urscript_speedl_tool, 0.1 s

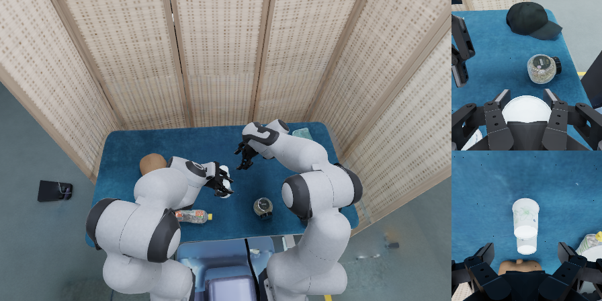R 70 1092 657, -57 82 -6, 10 0 -100, 85. L 32 1068 502, 76 65 2, 1 1 -100, 46. Camera 1256, 1 84 55, 100 -1 0

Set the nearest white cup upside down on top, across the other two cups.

speedl(in_tool([0.000, 0.000, 0.000, 0.00, 0.00, 0.00]), a=5) # right
rq_move(1) # right
speedl(in_tool([-0.038, -0.236, -0.059, 0.11, -0.02, -0.10]), a=5) # left
rq_move(117) # left
